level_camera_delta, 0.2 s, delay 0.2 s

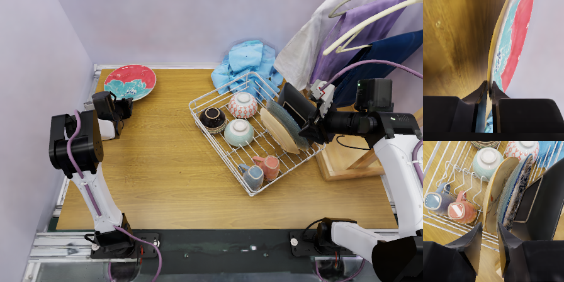R 264 617 390, -65 59 48, 56 -5 82, 21. L -328 805 642, -10 47 88, -6 -88 47, 6. Camera 853, 0 87 49, 100 0 0

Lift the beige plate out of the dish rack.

R501515486484503502499 L500500500500500500494
